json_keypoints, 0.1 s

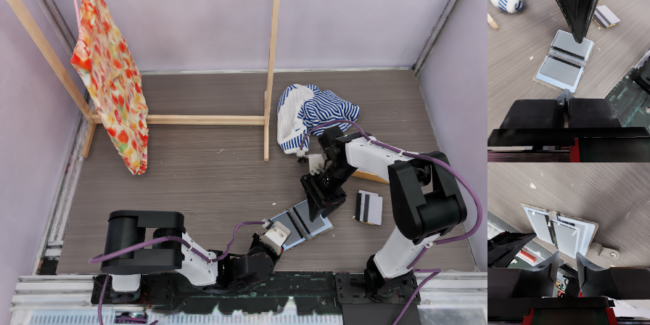R 190 -174 41, -19 37 -91, 40 -82 -42, 37. L 111 -68 19, 66 -62 -42, -67 -74 5, 0. Camera -172 0 960, 50 2 -87, 0 -100 -3
{"right": {"points": [213.0, -219.1, 150.1, 179.0, -151.3, 52.9, 201.6, -197.7, 29.2]}, "left": {"points": [32.2, 7.4, 69.5, 104.6, -75.0, 19.6, 118.0, -60.2, 18.7]}}

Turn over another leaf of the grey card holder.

{"right": {"points": [210.0, -212.7, 161.0, 175.5, -143.9, 64.8, 197.7, -189.4, 40.7]}, "left": {"points": [30.5, 13.8, 62.4, 100.8, -66.6, 6.9, 114.4, -52.0, 6.6]}}
